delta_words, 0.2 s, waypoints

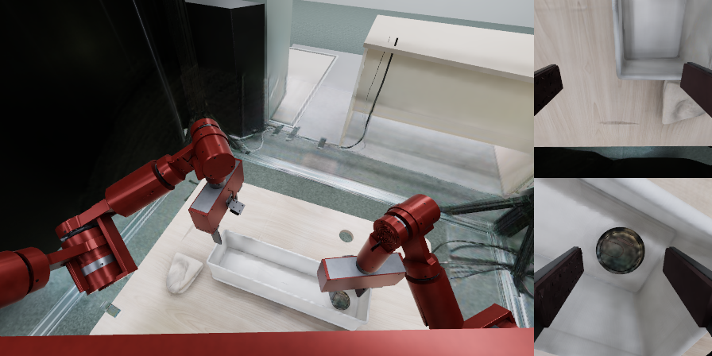R 193 657 200, 0 100 0, 100 0 9, 61. L -105 582 350, 0 100 0, -35 0 -94, 94. Base. Camera 727, 0 75 66, 100 0 0

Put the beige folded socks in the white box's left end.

R right 3 up 40 near 1 tipaway 0 open 8 L right 0 open 1 B500500500
